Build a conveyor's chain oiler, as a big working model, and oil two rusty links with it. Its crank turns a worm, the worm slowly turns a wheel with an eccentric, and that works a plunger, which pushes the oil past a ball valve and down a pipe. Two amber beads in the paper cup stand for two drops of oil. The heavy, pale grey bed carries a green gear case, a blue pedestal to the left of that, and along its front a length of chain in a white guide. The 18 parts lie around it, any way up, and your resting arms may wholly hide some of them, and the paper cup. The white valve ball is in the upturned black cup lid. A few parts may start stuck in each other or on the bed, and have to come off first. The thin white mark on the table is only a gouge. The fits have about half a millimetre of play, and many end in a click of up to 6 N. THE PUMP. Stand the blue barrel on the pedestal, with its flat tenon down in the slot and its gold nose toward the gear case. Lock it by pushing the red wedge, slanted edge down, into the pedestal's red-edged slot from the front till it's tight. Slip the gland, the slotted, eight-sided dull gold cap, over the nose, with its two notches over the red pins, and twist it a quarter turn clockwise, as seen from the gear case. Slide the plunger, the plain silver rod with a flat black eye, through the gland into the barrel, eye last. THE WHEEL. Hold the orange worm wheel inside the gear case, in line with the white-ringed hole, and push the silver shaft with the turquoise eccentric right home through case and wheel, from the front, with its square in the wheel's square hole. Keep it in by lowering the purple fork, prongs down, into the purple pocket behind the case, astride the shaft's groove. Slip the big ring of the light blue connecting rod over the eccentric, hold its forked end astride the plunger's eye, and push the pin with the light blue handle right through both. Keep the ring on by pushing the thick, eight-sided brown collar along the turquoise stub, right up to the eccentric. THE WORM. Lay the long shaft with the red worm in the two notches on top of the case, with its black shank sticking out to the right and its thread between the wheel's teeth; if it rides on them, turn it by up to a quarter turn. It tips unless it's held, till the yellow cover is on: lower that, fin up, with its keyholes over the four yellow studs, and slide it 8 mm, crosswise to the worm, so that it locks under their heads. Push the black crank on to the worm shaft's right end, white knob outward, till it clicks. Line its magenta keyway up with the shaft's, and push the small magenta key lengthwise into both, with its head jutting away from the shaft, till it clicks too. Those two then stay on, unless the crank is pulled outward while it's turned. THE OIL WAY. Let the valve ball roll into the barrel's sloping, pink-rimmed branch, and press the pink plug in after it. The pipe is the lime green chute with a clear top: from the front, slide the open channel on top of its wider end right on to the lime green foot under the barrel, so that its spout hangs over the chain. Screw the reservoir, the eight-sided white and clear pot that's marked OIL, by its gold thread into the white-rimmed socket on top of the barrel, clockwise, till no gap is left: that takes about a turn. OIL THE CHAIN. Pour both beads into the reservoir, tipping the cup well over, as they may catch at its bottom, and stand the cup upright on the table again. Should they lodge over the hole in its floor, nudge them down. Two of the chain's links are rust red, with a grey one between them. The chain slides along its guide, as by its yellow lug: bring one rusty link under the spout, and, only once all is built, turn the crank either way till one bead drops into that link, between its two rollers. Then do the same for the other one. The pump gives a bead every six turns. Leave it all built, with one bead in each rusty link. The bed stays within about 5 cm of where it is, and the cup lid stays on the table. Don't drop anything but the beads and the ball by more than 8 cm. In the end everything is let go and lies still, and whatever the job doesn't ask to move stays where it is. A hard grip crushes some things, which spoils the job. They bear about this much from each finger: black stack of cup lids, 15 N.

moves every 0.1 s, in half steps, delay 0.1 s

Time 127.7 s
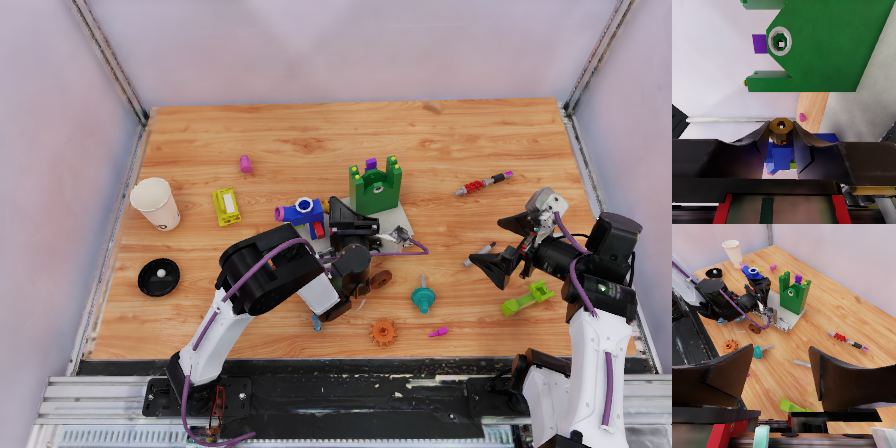C559 R560687352426521564565499576086 L494714390500500600500600500034

L494498499
hold
hold
hold
hold
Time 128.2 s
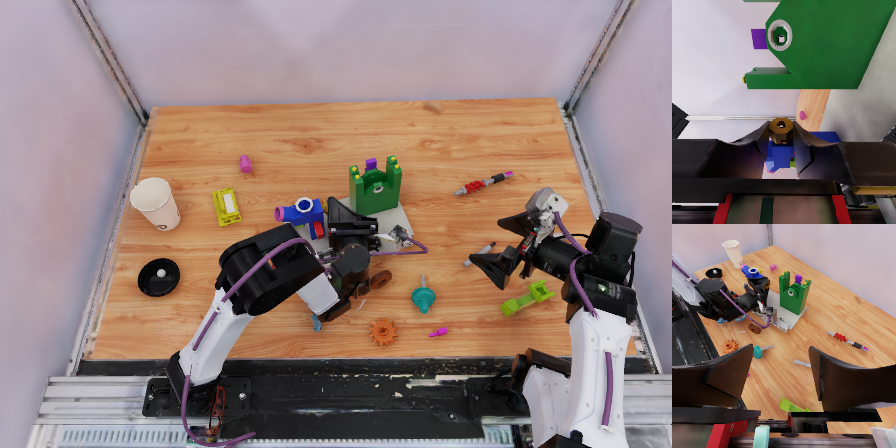C559 R560687352426521564565499576086 L493714389498500600500600500034

L494498499501498498490
L488498498501494498490
L489498499
L488498498
L486498497500494500490
L488498498
L489498499
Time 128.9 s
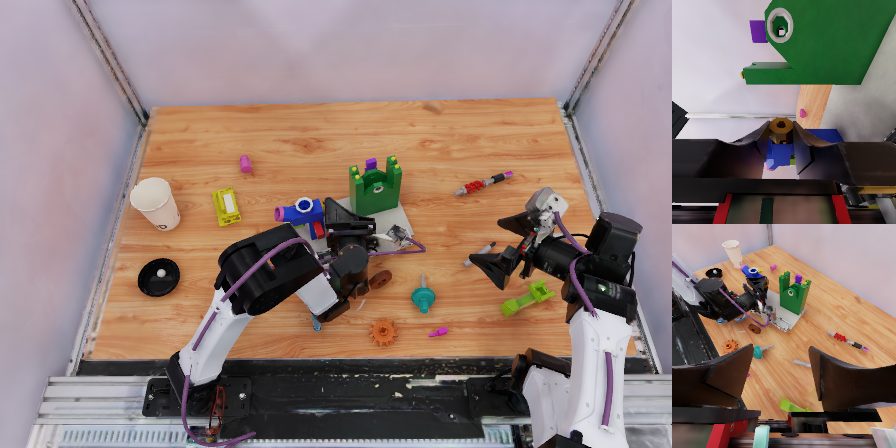C559 R560687352426521564565499576086 L492714389496500600501600500034

L489498499
L489498499
L491498500
L492498498
L492498498
L491498500
L491498500
L492498498
L492498498
L492498498
L492498498
L496500500487500495490
L500502500471504490490
L498504499457506487490
L498506499449504485490
L498506499447500484490
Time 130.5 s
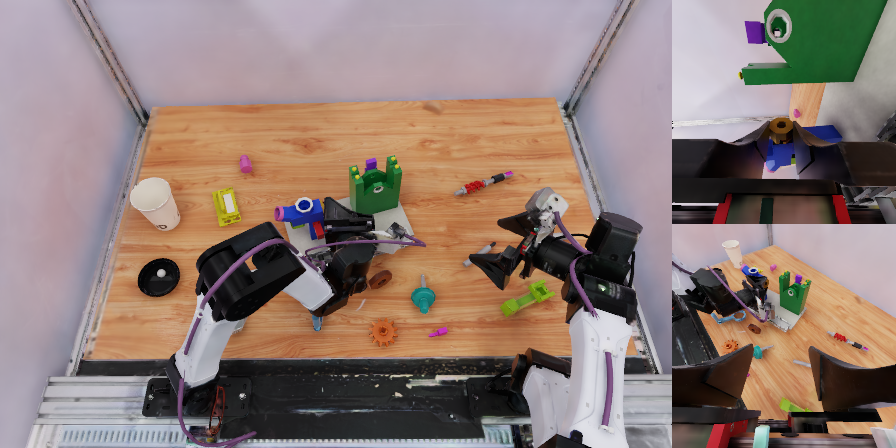C559 R560687352426521564565499576086 L492714389500514599505599486034

L498506499444496485490
L497506498444494485490
L497508498443496486490
L498508496442498485490
L498508496441498487490
